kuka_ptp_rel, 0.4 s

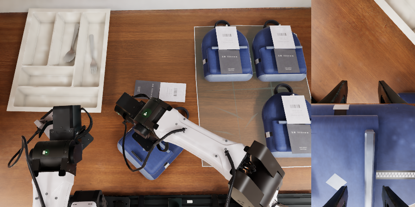R joints 57 117 96 -67 1 8, 219 86 104, 2 2 -100, 75 -66 0, 37. L joints 5 52 49 -67 -16 -41, 185 313 169, 27 30 -91, 75 -66 1, 32. Camera 59 55 896, 32 3 -95, 5 -100 -2

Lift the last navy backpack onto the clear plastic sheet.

R: PTP_REL {A1 0.28, A2 0.19, A3 0.14, A4 -0.14, A5 0.31, A6 -0.24}
R: GRIP(37.6)
L: GRIP(32.3)
